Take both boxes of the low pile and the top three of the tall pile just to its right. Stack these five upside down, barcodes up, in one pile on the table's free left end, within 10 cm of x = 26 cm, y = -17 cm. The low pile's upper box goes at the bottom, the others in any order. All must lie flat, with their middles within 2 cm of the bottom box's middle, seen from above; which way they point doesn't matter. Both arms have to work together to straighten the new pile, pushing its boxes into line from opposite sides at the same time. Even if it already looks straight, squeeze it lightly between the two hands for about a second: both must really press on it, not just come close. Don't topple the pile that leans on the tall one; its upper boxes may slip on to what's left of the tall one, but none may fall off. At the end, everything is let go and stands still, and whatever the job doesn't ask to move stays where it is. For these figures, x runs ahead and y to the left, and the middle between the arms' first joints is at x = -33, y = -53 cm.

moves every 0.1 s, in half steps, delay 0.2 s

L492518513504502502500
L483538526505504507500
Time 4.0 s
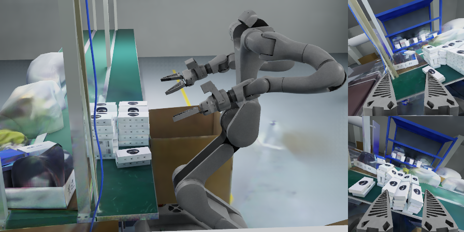C520 R483651778407536488477470592119e647615771 L498651651407536491502528596119e643591611

L472546533505504511500
L468546535507504513500e462572498
L466540532507504513500e467568504
L466542532507506513500
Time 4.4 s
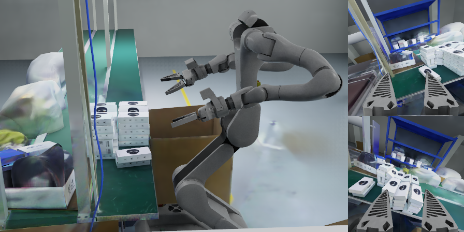C520 R483651778407536488477470592119e647615771 L496660657406534495504523597119e638598610

L466544534507506513500
L466544532507504513500
L464542532507504513500
L464544532507504513500
